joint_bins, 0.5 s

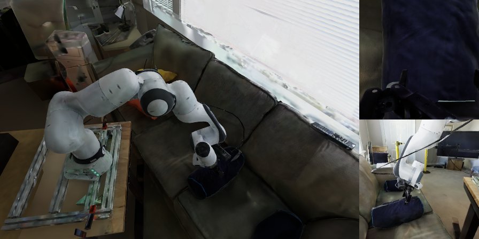R joints 13 66 -9 -95 97 170 64, 620 -15 322, 33 9 -94, 52 -85 9, 88. Camera 363 -429 1353, 6 62 -78, 99 -10 0

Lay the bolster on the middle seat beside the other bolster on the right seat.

128 138 127 139 124 128 134 254
